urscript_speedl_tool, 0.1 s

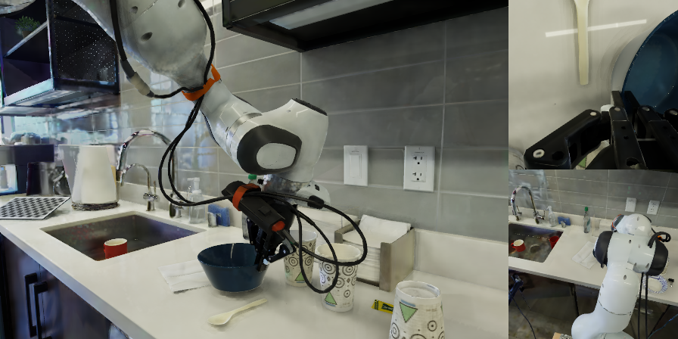R 9 265 673, -26 93 27, -61 -37 70, 4. Camera 343, 0 10 100, 100 2 0

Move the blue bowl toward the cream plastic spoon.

speedl(in_tool([0.001, -0.016, 0.025, 0.00, 0.00, 0.00]), a=5)
rq_move(254)
